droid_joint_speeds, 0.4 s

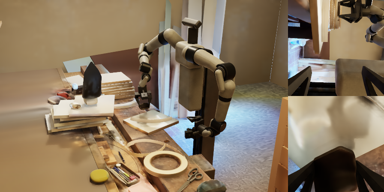R joints -40 54 -70 -138 22 79 -26, 261 -93 147, -7 11 -99, 97 -22 -9, 58. L joints -18 88 -90 -97 93 4 -82, 93 201 127, 29 -96 1, 6 3 100, 74. Camera 905 1704 913, -32 -88 -34, -94 34 0

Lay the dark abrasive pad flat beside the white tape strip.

[0.17, -0.29, -0.15, 0.22, -0.03, -0.06, 0.33, 0.80, 0.00, 0.00, 0.00, 0.00, 0.00, 0.00, 0.00, 0.18]
